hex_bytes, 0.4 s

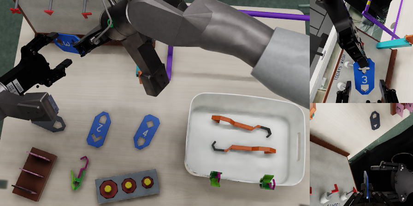R -148 699 330, -59 79 14, -60 -32 -73, 5. L -196 716 324, 59 32 74, 28 78 -57, 58. Camera 975, 0 96 28, 100 0 0

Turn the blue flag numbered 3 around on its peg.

800800800800800800FFF7FB7FC895800800800292
